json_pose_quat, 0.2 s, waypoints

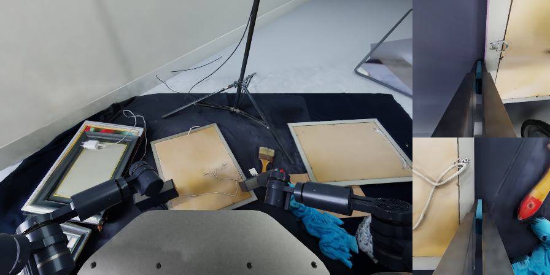R 540 -218 20, 35 11 -93, 36 -93 3, 0. L 416 172 18, -11 -14 -98, 37 -93 9, 0. Base. Camera 152 -1 904, 59 -1 -81, 0 -100 1
{"right": {"position": [0.540, -0.218, 0.020], "rotation": [0.021, -0.965, -0.183, -0.187], "gripper": 0.000}, "left": {"position": [0.416, 0.172, 0.018], "rotation": [0.059, 0.979, 0.183, -0.069], "gripper": 0.000}, "base": [0.000, 0.000, 0.000]}

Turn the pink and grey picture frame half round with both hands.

{"right": {"position": [0.548, -0.220, 0.020], "rotation": [0.019, -0.959, -0.195, -0.203]}, "left": {"position": [0.415, 0.164, 0.018], "rotation": [0.066, 0.975, 0.197, -0.074]}}
